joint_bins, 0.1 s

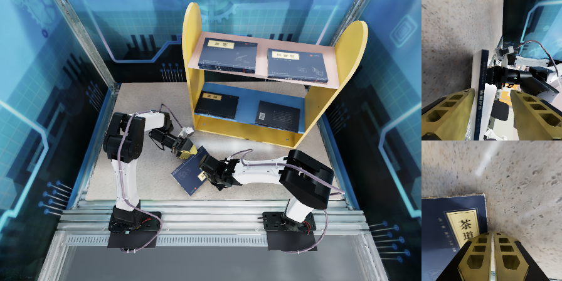R joints 62 99 49 -17 7 106, 183 3 12, 29 28 -92, -65 -64 -40, 0. L joints -14 124 77 -79 70 37, 254 81 96, -43 -86 -28, -10 -26 96, 56. Camera -113 1 849, 50 0 -86, 0 -100 -1

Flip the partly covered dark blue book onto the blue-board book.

128 128 128 128 128 128 0 127 128 128 129 127 128 153
